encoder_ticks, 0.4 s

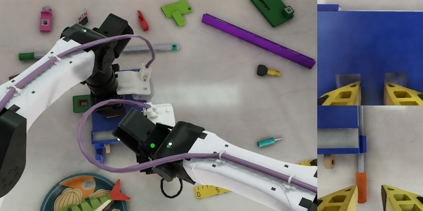R joints 55 101 67 -43 14 46, 247 -37 61, 33 4 -94, 11 -99 -1, 24. L joints -30 127 102 -62 9 54, 370 60 41, -3 -17 -99, -99 -10 5, 21. Camera 3 2 859, 40 -5 -91, -3 -100 4
2668,3194,2813,1560,2211,2577,24,1705,3489,3214,1346,2153,2658,21

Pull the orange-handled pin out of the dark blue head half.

2678,3226,2845,1577,2236,2586,24,1709,3494,3224,1361,2135,2664,0
